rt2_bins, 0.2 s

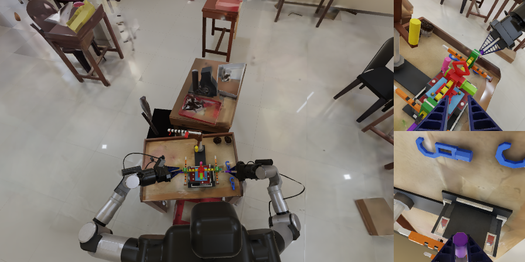R 422 -198 122, 30 53 -79, -93 -1 -36, 14. L 400 130 283, 35 -86 -38, -80 -48 36, 22. Camera 51 19 1338, 50 -1 -87, -4 -100 -2

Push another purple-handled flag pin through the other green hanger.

0 131 129 127 127 129 126 255 128 128 128 128 128 128 199
